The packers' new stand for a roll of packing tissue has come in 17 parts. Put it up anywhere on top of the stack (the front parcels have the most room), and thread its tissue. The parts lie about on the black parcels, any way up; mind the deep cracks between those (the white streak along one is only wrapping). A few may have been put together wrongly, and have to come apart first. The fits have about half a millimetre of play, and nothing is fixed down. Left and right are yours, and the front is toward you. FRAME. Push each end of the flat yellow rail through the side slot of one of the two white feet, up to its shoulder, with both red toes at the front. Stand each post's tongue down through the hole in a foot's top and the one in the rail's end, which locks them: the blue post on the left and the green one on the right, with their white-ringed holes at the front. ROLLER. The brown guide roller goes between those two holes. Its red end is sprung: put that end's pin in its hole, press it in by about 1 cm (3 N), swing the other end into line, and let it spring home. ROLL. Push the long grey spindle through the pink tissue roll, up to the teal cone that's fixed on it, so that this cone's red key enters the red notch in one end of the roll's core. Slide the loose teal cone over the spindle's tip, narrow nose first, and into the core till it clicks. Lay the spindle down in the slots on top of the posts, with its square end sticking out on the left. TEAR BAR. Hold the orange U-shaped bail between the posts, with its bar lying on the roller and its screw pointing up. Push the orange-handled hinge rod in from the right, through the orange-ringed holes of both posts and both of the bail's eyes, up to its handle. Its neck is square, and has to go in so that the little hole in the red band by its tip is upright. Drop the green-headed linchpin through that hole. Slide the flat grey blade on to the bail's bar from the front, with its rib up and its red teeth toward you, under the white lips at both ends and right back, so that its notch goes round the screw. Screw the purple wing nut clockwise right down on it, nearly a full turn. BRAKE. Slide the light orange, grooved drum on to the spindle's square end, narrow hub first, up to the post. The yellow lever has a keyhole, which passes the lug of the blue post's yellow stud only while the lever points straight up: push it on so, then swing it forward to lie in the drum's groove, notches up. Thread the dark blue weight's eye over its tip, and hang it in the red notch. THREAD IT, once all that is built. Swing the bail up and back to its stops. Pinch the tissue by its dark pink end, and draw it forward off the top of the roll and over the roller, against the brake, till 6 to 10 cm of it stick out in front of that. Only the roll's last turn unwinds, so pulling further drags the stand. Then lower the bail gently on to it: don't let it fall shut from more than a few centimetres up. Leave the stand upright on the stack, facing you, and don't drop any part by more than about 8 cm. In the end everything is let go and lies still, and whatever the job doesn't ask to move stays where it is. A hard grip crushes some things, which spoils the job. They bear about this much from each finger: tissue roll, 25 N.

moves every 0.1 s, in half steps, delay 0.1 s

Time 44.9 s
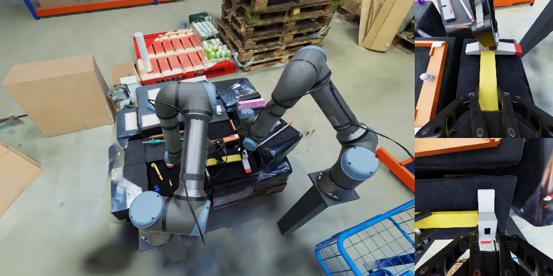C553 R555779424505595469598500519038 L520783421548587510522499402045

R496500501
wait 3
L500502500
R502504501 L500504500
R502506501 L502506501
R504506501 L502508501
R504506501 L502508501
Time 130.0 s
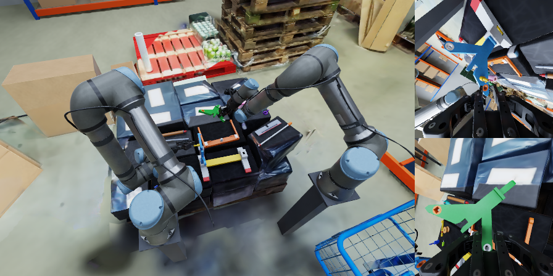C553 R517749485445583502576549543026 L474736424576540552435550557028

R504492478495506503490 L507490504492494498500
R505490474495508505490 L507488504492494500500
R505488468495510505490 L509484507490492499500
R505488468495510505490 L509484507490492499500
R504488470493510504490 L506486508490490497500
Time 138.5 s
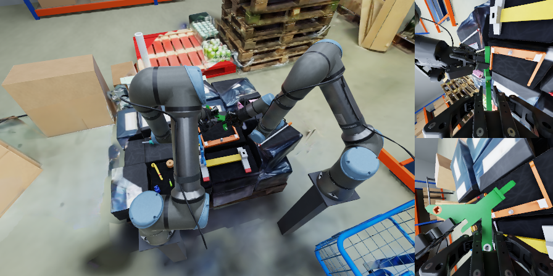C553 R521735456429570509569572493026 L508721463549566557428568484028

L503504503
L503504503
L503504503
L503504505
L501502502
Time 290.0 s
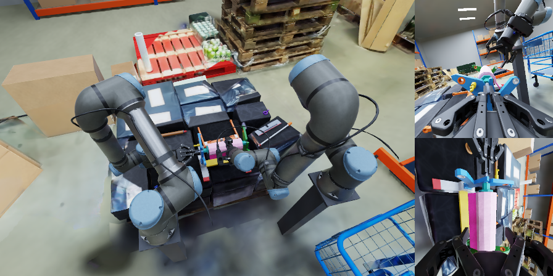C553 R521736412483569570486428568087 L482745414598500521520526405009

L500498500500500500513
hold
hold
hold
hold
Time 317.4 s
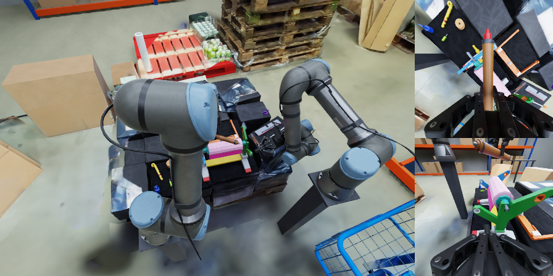C553 R566753418415550482479500598000 L506717418512599500541495591025

L521504485498478499490
L523508484498476499490
L526510481498472499490
L520506487500482500490
L518508487498480499490
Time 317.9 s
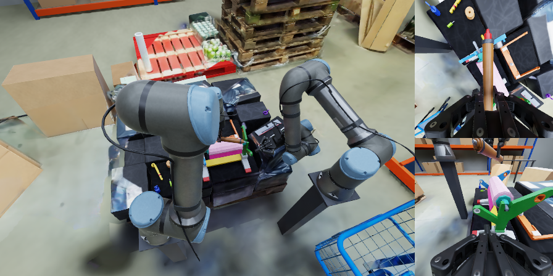C553 R566753418415550482479500598000 L512718414512599501523496597025

L521510485498478499490
L524514480498470499490
L516512486500482500490
L516512488498480499490
L518514488498478499490
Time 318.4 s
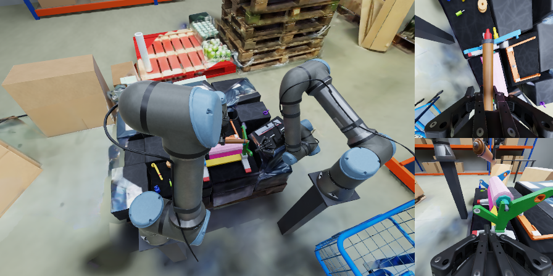C553 R566753418415550482479500598000 L516720411512599502507497600024

L524518482498470499490
L522522481498474499490
L520524483498476499490
L519524485498478499490
L519524485498478499490
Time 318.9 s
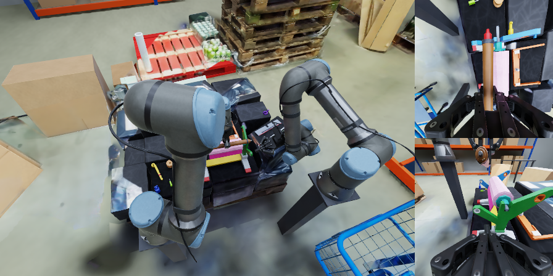C553 R566753418415550482479500598000 L521724408512599504487498599024

L516526486498486501490
L514530487
L513530489
L513530491
L511528491
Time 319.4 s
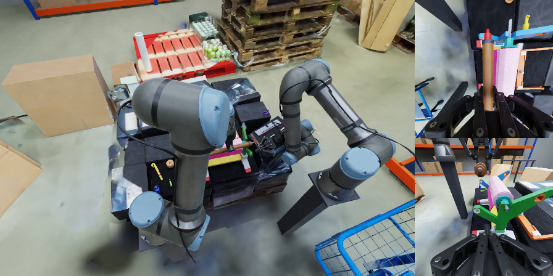C553 R566753418415550482479500598000 L524730405512599504479499598025

L511526491
L510524493
L509522492
L506520493
L506518493
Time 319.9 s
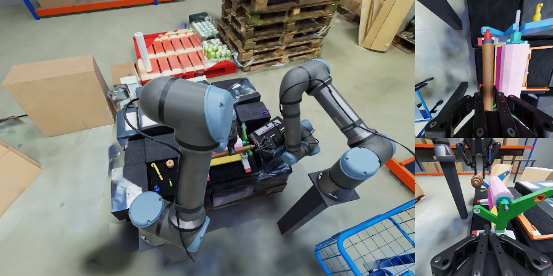C553 R566753418415550482479500598000 L527735403512599504479499598025

L504512495
L501512496
L501512498
L500516500
L501514498
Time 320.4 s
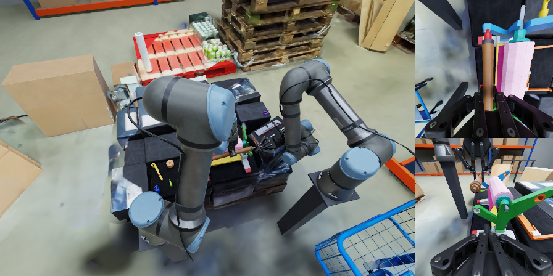C553 R566753418415550482479500598000 L527737403512599503479499598025

L498514499
L499512498
L498510499
L498508499
L498508499
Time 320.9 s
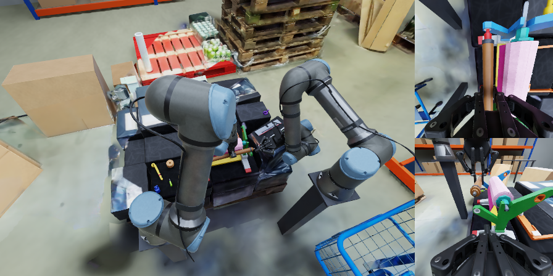C553 R566753418415550482479500598000 L527739403512599503479499598025

L498510499
L498510499
L498510499
L498508499
L498508499
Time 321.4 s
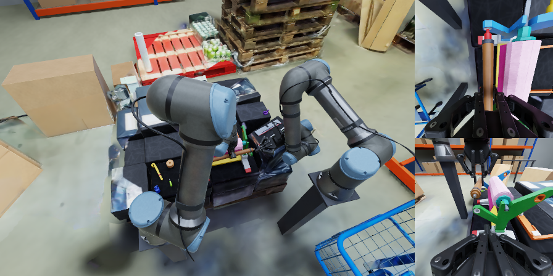C553 R566753418415550482479500598000 L527741403512599503479499598025

L498508499
L498508499
L498508499
L498508499
L498508499
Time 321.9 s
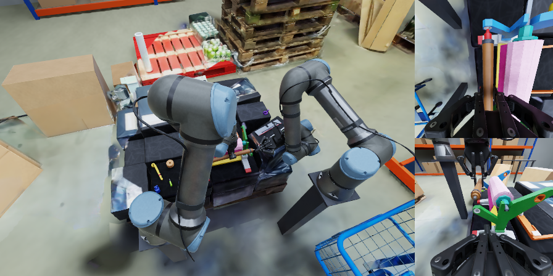C553 R566753418415550482479500598000 L527742403512599503479499598025

L498508499
L498506499
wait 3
L500504500
L500504500
L500506500
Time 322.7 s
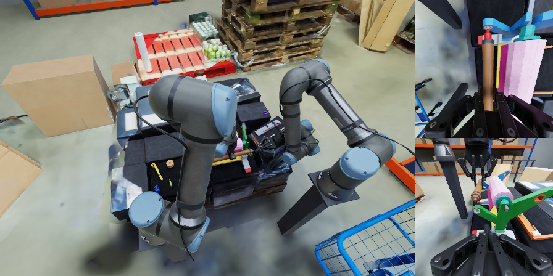C553 R566753418415550482479500598000 L527743403511599503479499598025

L500506500
L500506500
L500506500
L500506500
L500504500
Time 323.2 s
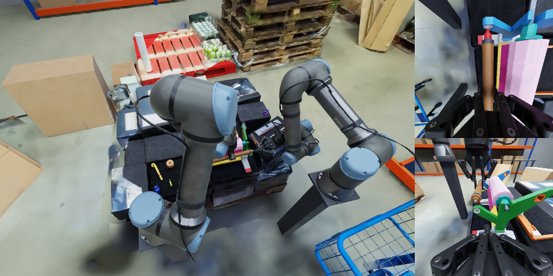C553 R566753418415550482479500598000 L527744403511599503479499598025

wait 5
L499500502
hold
hold
hold
hold
R494500498 L496500499
R490500497 L492502498
R487500496 L488502497
R487500496 L488502499
R487500496 L488502499499500502490
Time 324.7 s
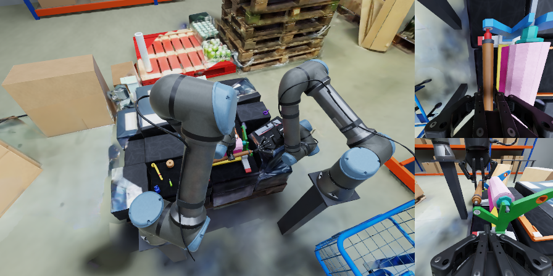C553 R565753417415550482479500598000 L525745402511599503479499598025

R486500498 L490502499
R490500499 L492502498499500504490
R490500499 L492502498
R492500498 L492502498
R490500497 L494502498499500502490
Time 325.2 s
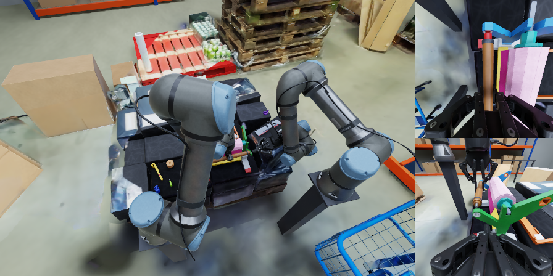C553 R562753417415550482479500598000 L523746402509600503479499598025

R492500498 L494502498
R492500500 L494502498
R492500500 L494502498
R492500498 L494502498
R494500498 L494502498
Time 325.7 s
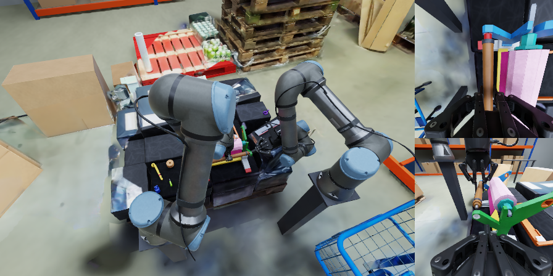C553 R561753416415550482479500598000 L522746402509600502479500598025

L496504499499500504490
L498504499
L501504498500500506490
L501504498
L501506498498500506490
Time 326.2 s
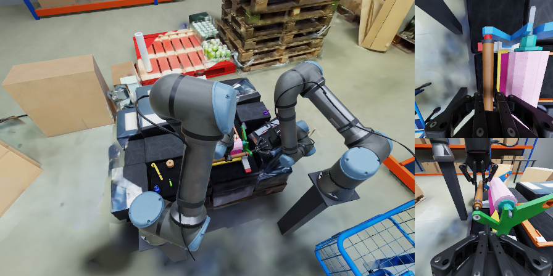C553 R560753416415550482479500598000 L522747402506600502479499598025

L500504500
L500504500
L500504500501500504490
hold
L500504500499500504490
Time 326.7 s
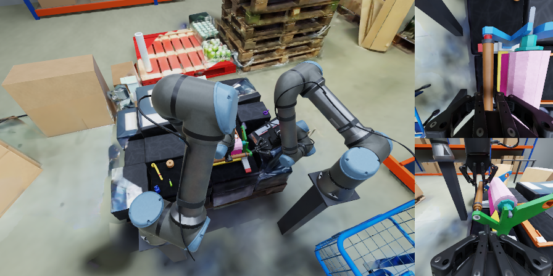C553 R560753416415550482479500598000 L521748402503600501479499598025

L501504498499500504490
L501504498
hold
hold
hold
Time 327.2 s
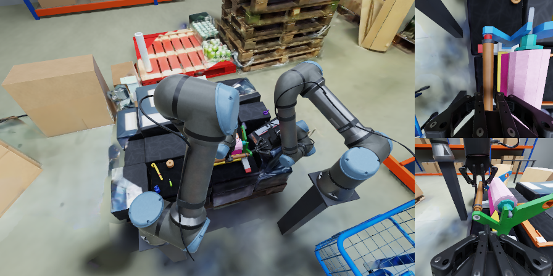C553 R560753416415550482479500598000 L522749402501600501479499598025

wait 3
L502500501
L506500502
L508500502
L506500502
R498500499
R496500499
R494500498
